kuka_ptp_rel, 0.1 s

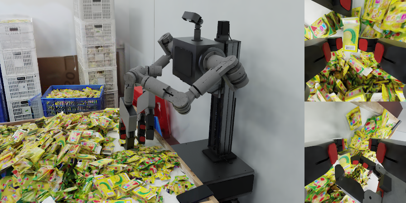R joints 145 -97 -143 -93 -135 -84 69, 386 143 56, 23 62 -75, -15 79 60, 105. L joints -143 -92 141 -71 -50 95 126, 498 132 34, 0 -26 -96, 3 96 -26, 29. Camera 903 1675 883, -32 -88 -34, -94 34 0

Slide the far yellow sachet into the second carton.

R: GRIP(105.7)
L: PTP_REL {A1 0.16, A2 0.13, A3 0.06, A4 -0.52, A5 0.00, A6 0.16, A7 -0.28}
L: GRIP(19.6)
